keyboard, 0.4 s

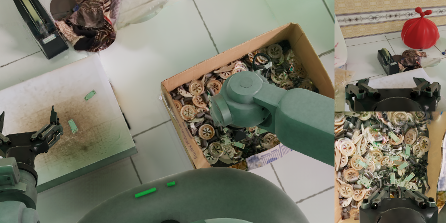R 137 1203 206, 0 100 0, 41 0 -91, 19. L -276 1034 214, -9 61 79, 99 -1 13, 97. Camera 1272, 0 98 20, 100 0 0

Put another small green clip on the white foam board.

R> d8 f15 w5
